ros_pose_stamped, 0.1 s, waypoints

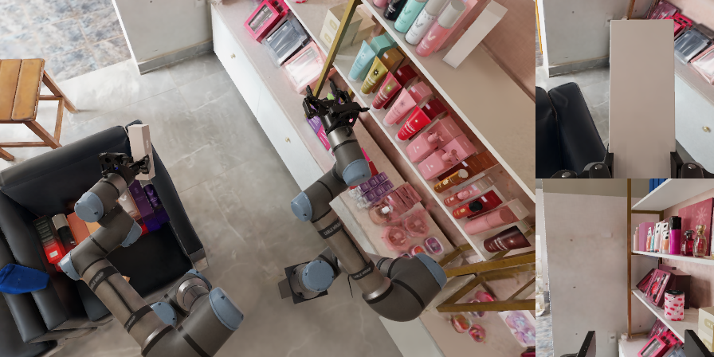R 513 -334 730, 100 3 0, 3 -100 0, 77. L 538 257 425, 72 -41 -56, -33 -91 25, 46. Camera -45 82 1520, 34 -21 -92, -26 -96 12
right_pose: {position: {x: 0.5134, y: -0.3339, z: 0.7298}, orientation: {x: -0.709, y: -0.010, z: -0.705, w: 0.007}}
right_gripper: {position: 0.0767}
left_pose: {position: {x: 0.5376, y: 0.2571, z: 0.4251}, orientation: {x: 0.877, y: -0.096, z: 0.431, w: 0.187}}
left_gripper: {position: 0.0455}

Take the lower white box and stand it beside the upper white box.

right_pose: {position: {x: 0.5450, y: -0.2377, z: 0.6778}, orientation: {x: -0.698, y: -0.114, z: -0.697, w: 0.117}}
right_gripper: {position: 0.0762}
left_pose: {position: {x: 0.5679, y: 0.1577, z: 0.4728}, orientation: {x: 0.823, y: -0.145, z: 0.498, w: 0.230}}
left_gripper: {position: 0.0059}
